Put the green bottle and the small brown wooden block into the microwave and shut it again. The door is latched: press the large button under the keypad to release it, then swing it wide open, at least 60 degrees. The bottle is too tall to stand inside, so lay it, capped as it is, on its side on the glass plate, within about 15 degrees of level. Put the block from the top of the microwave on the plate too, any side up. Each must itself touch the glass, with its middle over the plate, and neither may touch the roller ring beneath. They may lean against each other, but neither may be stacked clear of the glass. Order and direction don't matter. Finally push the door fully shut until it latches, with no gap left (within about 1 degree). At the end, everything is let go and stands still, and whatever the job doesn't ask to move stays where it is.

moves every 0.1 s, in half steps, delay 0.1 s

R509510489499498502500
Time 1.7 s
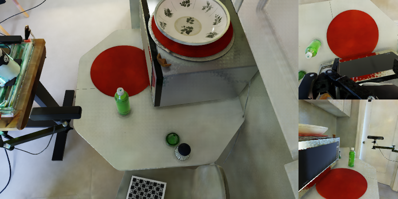C561 R435615429505600507506493600088e315575423

R519522475
R537542452498492506492
R548552440498490506492
R560564425497488507487
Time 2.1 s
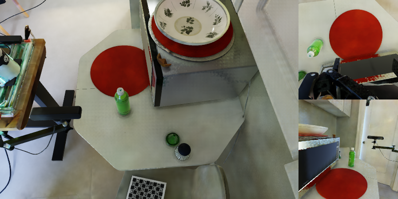C561 R439622422502600506502494600083e320576422

R565568419495486507492
R563574418494486509487
R562578421495486507493
R554584425497486507492
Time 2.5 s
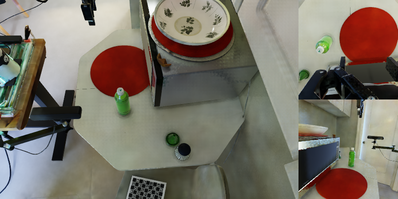C561 R452637406496600503493497600067e336580418

R552588426497486507500
R547592431497484507500
R547594433496484505500
R541598435496484505500
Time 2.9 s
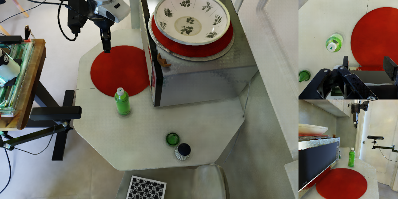C561 R462657390490600500482498598062e351587414

R539600436496484505500
R535590445498486506500
R533580451498488506500
R522548466497492503500
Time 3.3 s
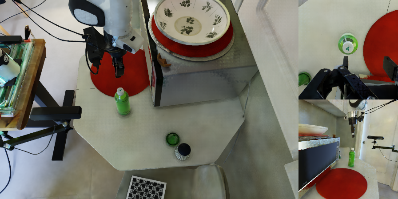C561 R469678378486599497472499596062e362596409

R515530478497494501500
R508512490
R506510491
R505506493
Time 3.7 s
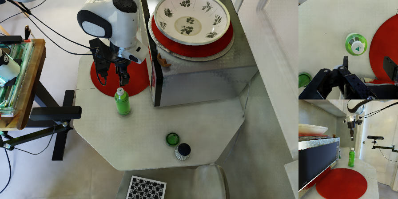C561 R471684374485599495468500595062e366601408

R503502497
hold
hold
hold
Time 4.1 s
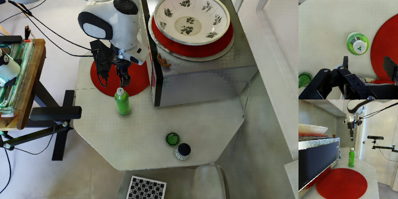C561 R472685373485599495468500595062e367602407

hold
R498520499
R495540496499498502500
R494562493
R495566491
R495552496
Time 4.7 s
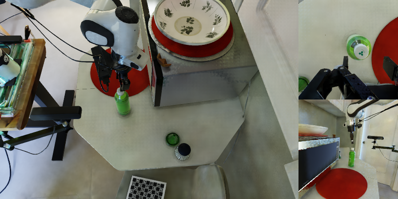C561 R471694373484599495467500595062e368603407

R495540496
R496534499
R495538496
R497536497
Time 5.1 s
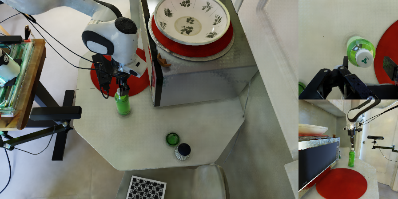C561 R469702372484599495467500594062e368604406

R497528497
R498512499
hold
R500500500501500498460
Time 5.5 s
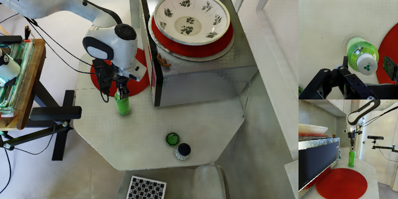C561 R469707372484599495467500594062e369605406

R500500500500500500460
R500500500500500500460
R500498500500500500460
R500498500500500500461
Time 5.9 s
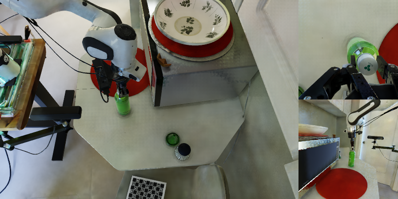C561 R469707372484599495467500594035e369604406

R500500500500500500470
R500500500500500500471
R500500500500500500471
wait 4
R500486500
R500474500
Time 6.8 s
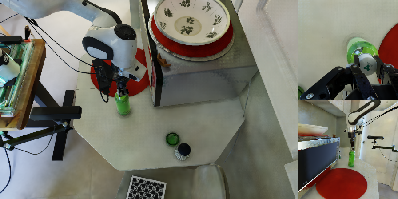C561 R469707372485599495467500594029e368604406

R499466502
R499468502
R500486500
hold
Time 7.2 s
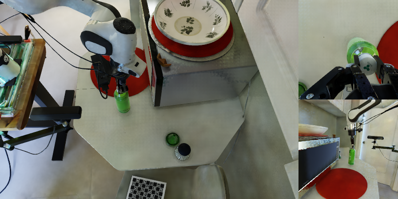C561 R469701372485599495467500595029e367603406

hold
hold
hold
hold
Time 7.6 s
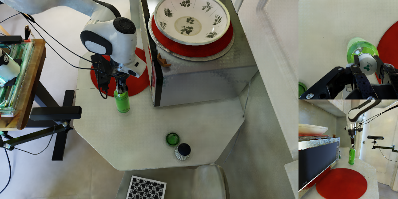C561 R469701372484599495467500594029e367603406

R502500484500498500490
R502500468500494500490
R501500438500490500490
R500500420500488500490
R501500406500486500490
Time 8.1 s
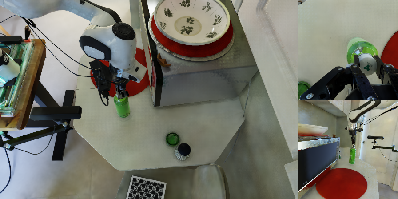C561 R469701363485599494462500593029e368605403

R503500402500484500490
R504500400499484502490
R504500400499484502490
R504500409502486501490
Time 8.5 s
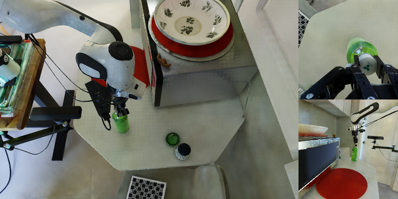C561 R469701342486599492452500588029e371612396

R504500420502486501490
R504504448502490501490
R505510472
R503516493
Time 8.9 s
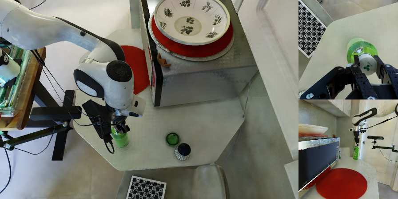C561 R470702327487599491445500583029e373621389

R501518496
R501518498
R502520501
R502512501
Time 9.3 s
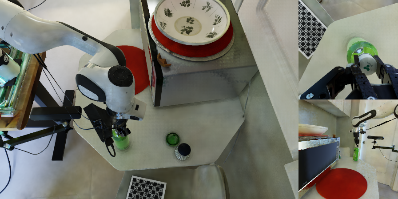C561 R470706326486599492445499583029e374623388

hold
R500498500500498500533
R499498502500498500533
R499500502500500500533
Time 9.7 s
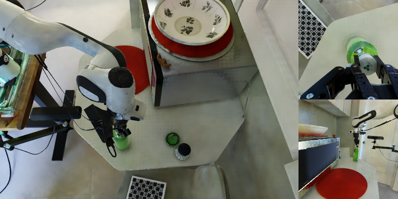C561 R470707326487599491444500583034e374624388

R499498502500500500524
R499500502500500500515
R499500502500500500506
hold
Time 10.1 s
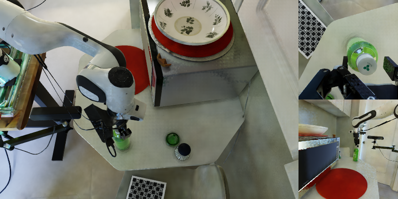C561 R470707326486599491444499583062e374623388

hold
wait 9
R504476501
R506454502
R511434520501496498500
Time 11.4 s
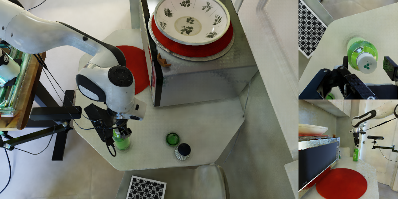C561 R471704326487599491444500583062e374622389

R515434532501492496500
R525476573503484486483
R529512600506476479483
R528536617506470474472
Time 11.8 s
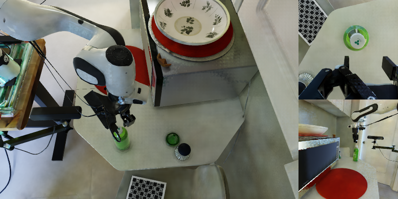C561 R476695337494600492437503578054e371615392

R526530612506470474481
R530528607507472473473
R532536608507472473483
R535550600506476468470
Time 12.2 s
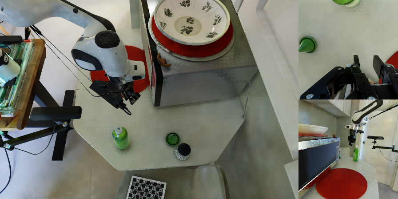C561 R482701360514599497423513563026e364602398

R538556593508478464478
R535574568509482461488
R535588551510488459500
R537600521508496458500
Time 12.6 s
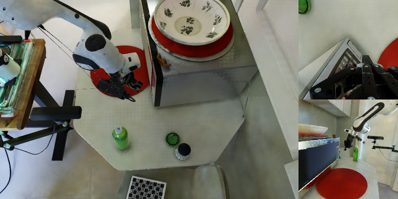C561 R490714378539592506420530552000e363603397

R536604508508500458500
R530582501509500467500
R526562500509500473500
R520528499505500483500
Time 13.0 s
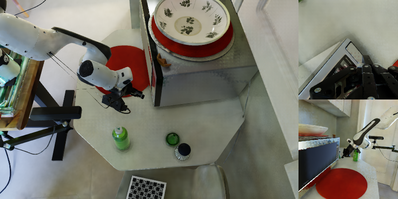C561 R495734381561579510430547554000e368618383

R514514503503500488500
R506504502
R505498498
R503498497
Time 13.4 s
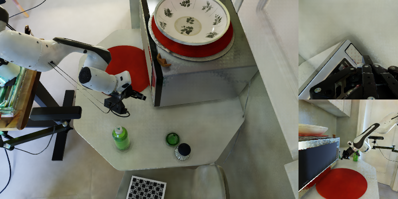C561 R497737381566574512433551555000e368625377

hold
hold
hold
hold
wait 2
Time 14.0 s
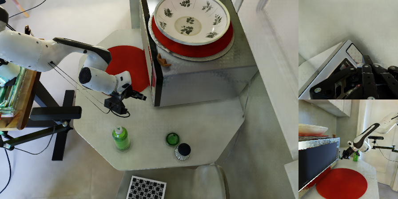C561 R497737381566574512433551555000e368626377

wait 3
R511516500
R522530500
R532540500
R532536500
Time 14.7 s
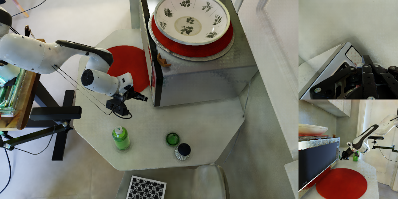C561 R500741381566574512433550555000e370629377

R528518500
R523508501
R517502500
R514502502
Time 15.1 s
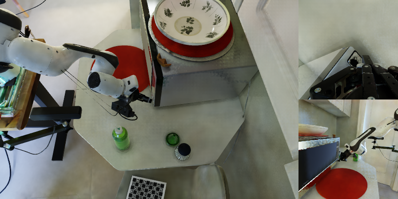C561 R505744381566574512433551555000e373635379

R513500501
R514500502
R510498502
R506498500
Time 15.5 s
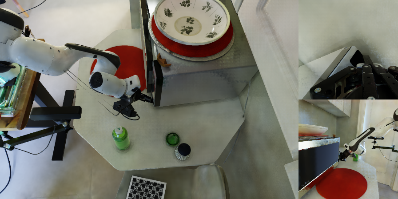C561 R507745382566574512433550555000e374636380

hold
hold
hold
hold
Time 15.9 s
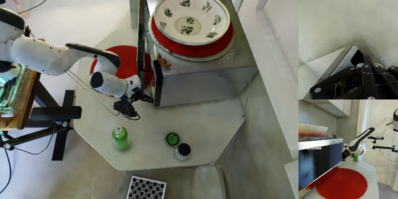C561 R507745382566574512433550555000e375636380

hold
hold
R483486495
R463474489
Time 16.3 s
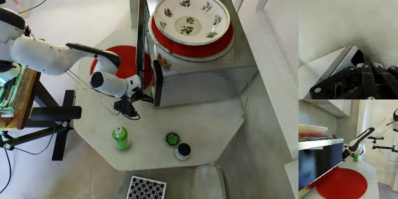C561 R507744381566574512433551555000e374634381

R446440489503502510500
R447416493505502519500
R459388505509502532500
R468380509509504536500
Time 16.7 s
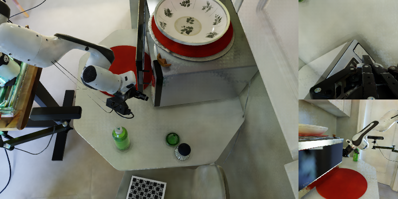C561 R499731379560579513430543557000e368620382

R475382507511516537500
R481384505510526534500
R487390510510538530500
R494390510508546529500
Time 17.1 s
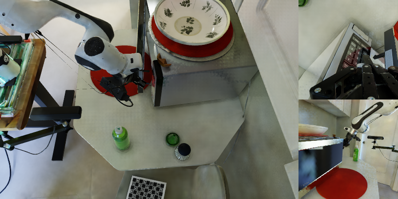C561 R495704382541590513432521570000e363602396

R496400509505550526500
R501406509505552526500
R504416521504554523500
R512418535504554523500
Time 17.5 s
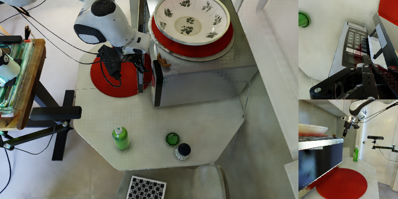C561 R495681385529596505461507592000e362597406

R525450571503538519500
R533482593503522514500
R533510584501512507500
R525510566500506504500
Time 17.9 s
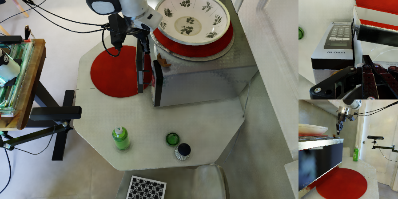C561 R501671402519598502484501599000e368602412

R511504532
R507504516500502504500
R501506503
R499506497
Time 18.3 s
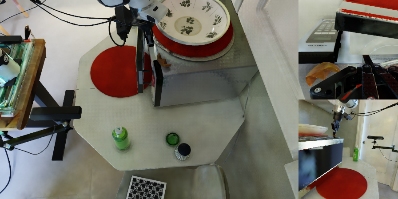C561 R504671410517598503486500599000e372606415

R498506495
R496506494
R496506494
R497504497
